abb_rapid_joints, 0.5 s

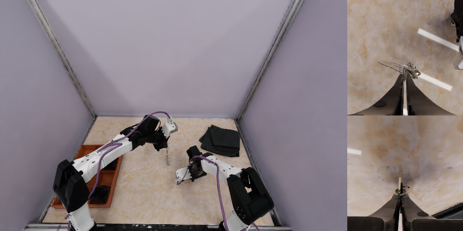R joints 25 94 53 -39 2 -85, 289 -214 22, 15 5 -99, 93 34 16, 4. L joints -37 105 95 -34 20 18, 363 -23 199, 33 -68 -66, -90 -44 1, 2. Camera -68 -52 857, 70 -1 -71, 1 -100 2
T_ROB_R: MoveAbsJ [24.6,94.4,53.3,-39.2,1.5,-85.5], vmax, fine, tool0;
T_ROB_R: g_MoveTo 4.2;
T_ROB_L: MoveAbsJ [-36.8,104.9,95.0,-33.9,20.4,18.5], vmax, fine, tool0;
T_ROB_L: g_MoveTo 2.0;

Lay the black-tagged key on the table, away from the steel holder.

T_ROB_R: g_MoveTo 14.9;
T_ROB_L: MoveAbsJ [-33.9,97.0,83.9,-32.0,22.5,20.8], vmax, fine, tool0;
T_ROB_L: g_MoveTo 0.0;
